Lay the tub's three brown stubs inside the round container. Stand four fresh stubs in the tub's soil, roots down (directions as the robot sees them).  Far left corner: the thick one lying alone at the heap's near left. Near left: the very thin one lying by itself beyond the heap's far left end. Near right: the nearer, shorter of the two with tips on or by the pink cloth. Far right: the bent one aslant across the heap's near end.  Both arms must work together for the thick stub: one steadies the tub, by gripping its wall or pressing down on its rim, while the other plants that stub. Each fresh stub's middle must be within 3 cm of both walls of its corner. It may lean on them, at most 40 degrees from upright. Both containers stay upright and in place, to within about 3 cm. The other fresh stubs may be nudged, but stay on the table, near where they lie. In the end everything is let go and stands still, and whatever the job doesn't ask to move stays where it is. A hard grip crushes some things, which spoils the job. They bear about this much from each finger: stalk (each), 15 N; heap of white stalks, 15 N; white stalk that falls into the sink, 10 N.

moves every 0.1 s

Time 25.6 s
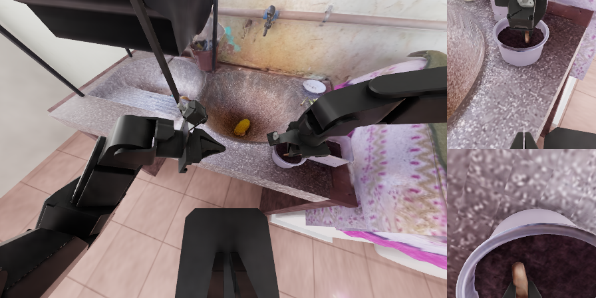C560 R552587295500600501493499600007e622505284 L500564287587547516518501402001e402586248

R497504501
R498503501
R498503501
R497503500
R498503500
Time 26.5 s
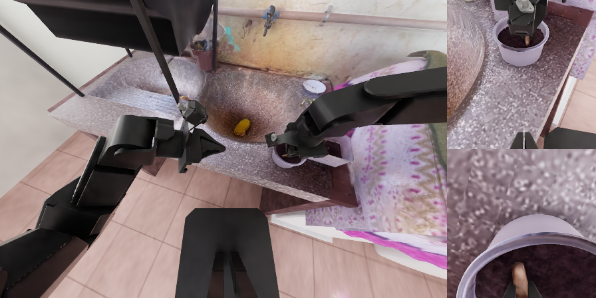C560 R551587295500600501492499600007e622506285 L500564287587547516518501402001e402586248

hold
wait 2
R500500500500501500515
R500500500500501500515
R500500499500500500509
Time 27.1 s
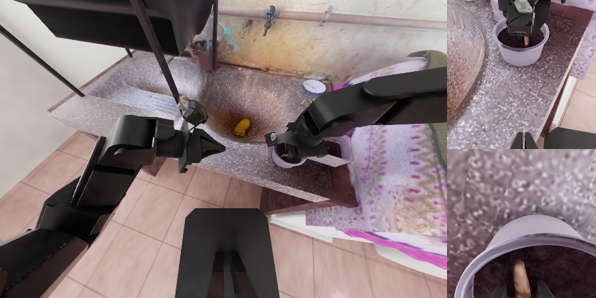C560 R551588295500600501493499600020e621506285 L500564287587547516518501402001e402586248

hold
hold
hold
R512485502500497500500
R523471504500494500500
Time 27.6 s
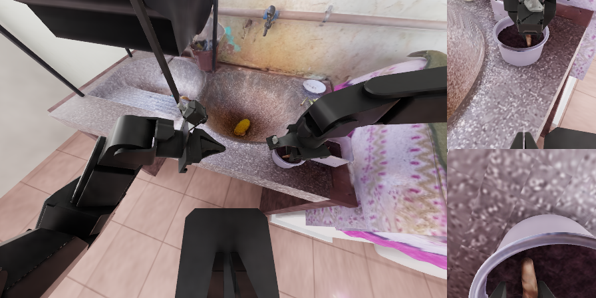C560 R553586293500600498486503599020e623505284 L500564287587547516518501402001e402586248

R535471514503496501500
R539481517504497501500
R535490514503498500500
R534492514503497500500
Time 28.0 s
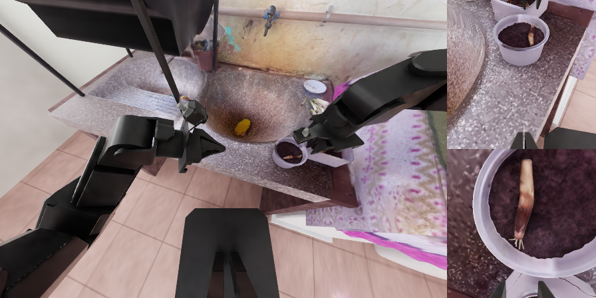C560 R567582295500600499476501597020e632502271 L502567287587547515517501401001e403589249

R533494513502496500500
R532495513502498500500
R523495511e511504482
R518497509502500500500e509506485
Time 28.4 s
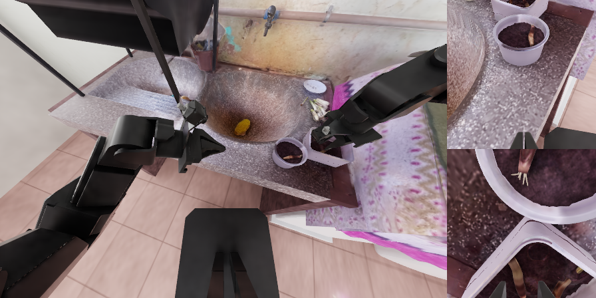C560 R577581298501600500469501595020e636503265 L502567287587547515517501401001e403589249

R515501506501498501500
R516503504501499501500
R514501504501499501500
R512500503
